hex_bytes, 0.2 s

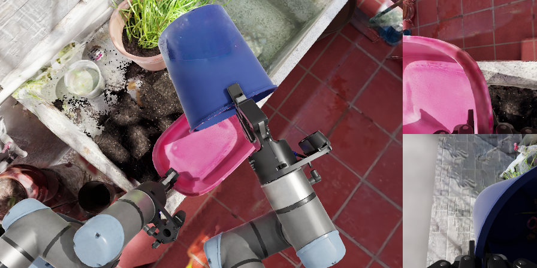R 62 537 165, -44 3 90, 5 100 -1, 11. L -71 799 14, 34 87 37, -59 50 -63, 19. Camera 960, 0 99 16, 100 0 0

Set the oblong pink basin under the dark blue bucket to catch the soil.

7F48357E0866804809FFF800800800800800800FE8
